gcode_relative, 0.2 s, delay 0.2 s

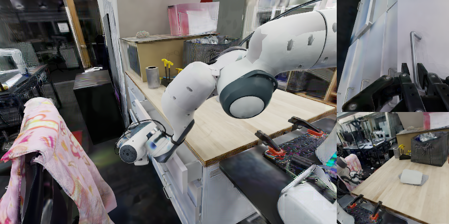R 634 401 53, 77 -41 -49, 1 -76 65, 19. Camera -109 564 629, 81 -33 -48, -41 -91 -7

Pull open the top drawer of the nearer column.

G91 G1 X0.0 Y0.0 Z0.0 A0.0 B0.0 C0.0 S23.6
